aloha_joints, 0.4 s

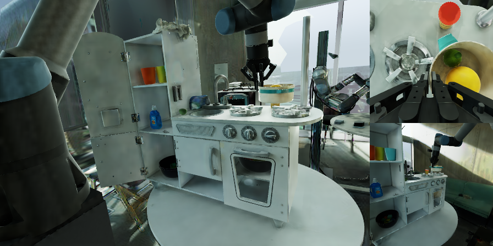R joints -203 -56 85 -129 -84 -28, 728 -138 565, 21 2 -98, 10 -100 0, 5. Camera -86 -367 639, 78 58 -23, 57 -81 -10
[-3.546, -0.984, 1.483, -2.254, -1.467, -0.491, 0.06]

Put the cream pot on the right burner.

[-3.601, -0.924, 1.443, -2.268, -1.457, -0.544, 0.01]
